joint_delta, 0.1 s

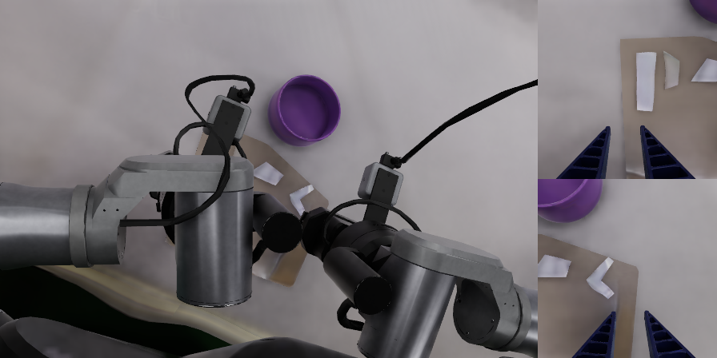R joints -48 -34 75 -127 -23 99 7, 257 -67 46, 39 -1 -92, -4 -100 0, 29. L joints -20 41 -52 -134 15 95 23, 258 124 43, 36 -4 -93, -4 -100 3, 30. Camera 87 248 840, 24 -26 -94, 28 -91 32

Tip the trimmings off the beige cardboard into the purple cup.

R505502571510557477544501 L519486450517416484481499
